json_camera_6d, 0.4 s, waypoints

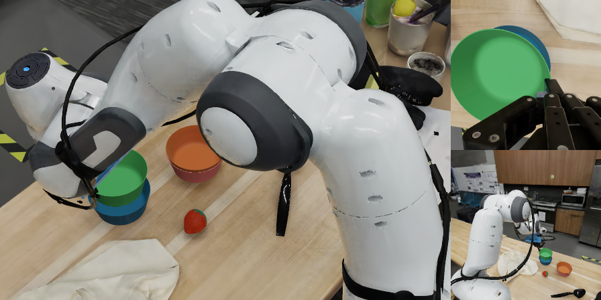R -242 69 1312, 12 54 83, -63 69 -36, 2. Camera 1157, 0 -65 -76
{"arm": {"position": [-0.242, 0.069, 1.312], "rotation": [0.771, 0.481, -0.418, -0.627, 0.691, -0.359], "gripper": 0.002}}

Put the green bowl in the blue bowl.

{"arm": {"position": [-0.246, 0.102, 1.356], "rotation": [0.770, 0.484, -0.416, -0.628, 0.689, -0.361], "gripper": 0.000}}
